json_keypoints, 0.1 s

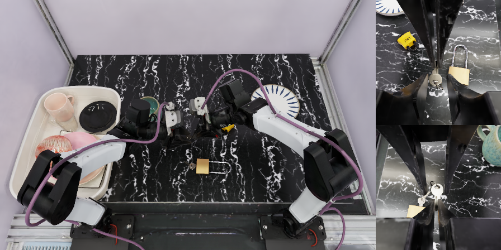R 265 4 161, -10 87 -49, 99 12 1, 4. L 261 30 156, 14 -94 -30, -99 -13 -4, 30. Camera -176 11 962, 51 2 -86, 1 -100 -2
{"right": {"points": [277.0, -100.1, 220.4, 253.3, 2.3, 161.3, 277.6, 5.2, 161.6]}, "left": {"points": [244.2, 143.3, 192.2, 236.0, 26.7, 155.2, 285.9, 33.4, 157.3]}}

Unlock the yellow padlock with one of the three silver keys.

{"right": {"points": [277.1, -100.1, 220.3, 255.5, 2.6, 161.3, 275.4, 4.9, 161.5]}, "left": {"points": [246.4, 142.0, 189.6, 240.1, 25.4, 152.6, 289.5, 32.7, 154.8]}}
